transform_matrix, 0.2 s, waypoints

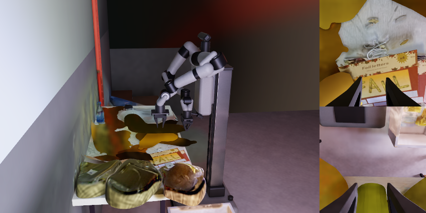R 131 159 50, 2 -1 -100, -3 100 -1, 34. L 327 362 170, -1 0 -100, -100 6 1, 27. Camera 480 1865 840, -9 -93 -34, -100 10 0
right matrix: -0.999 -0.034 0.021 0.131 -0.035 0.999 -0.013 0.159 -0.021 -0.014 -1.000 0.050; gripper: 0.034
left matrix: -0.061 -0.998 -0.007 0.327 -0.998 0.061 0.004 0.362 -0.004 0.007 -1.000 0.170; gripper: 0.027

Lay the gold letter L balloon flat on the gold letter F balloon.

right matrix: -0.987 -0.157 0.016 0.091 -0.157 0.987 0.022 0.170 -0.019 0.019 -1.000 0.053; gripper: 0.020
